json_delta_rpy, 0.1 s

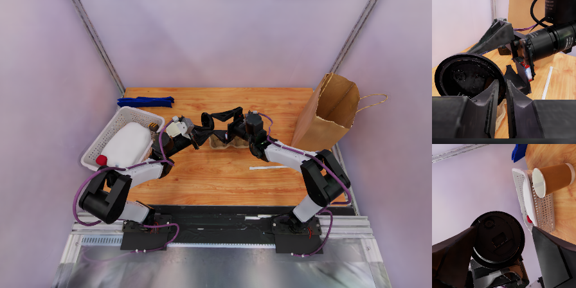R 361 28 222, 65 73 -22, -30 -2 -95, 82. L 312 46 243, 49 -85 17, -87 -50 0, 10. Camera -172 12 954, 51 1 -86, 1 -100 -1

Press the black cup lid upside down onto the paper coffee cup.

{"right": {"rotation": {"roll": 0.0, "pitch": 0.2, "yaw": -0.1}, "grip": 0.94}, "left": {"position": {"x": -0.2, "y": 0.4, "z": -0.1}, "grip": 0.04}}
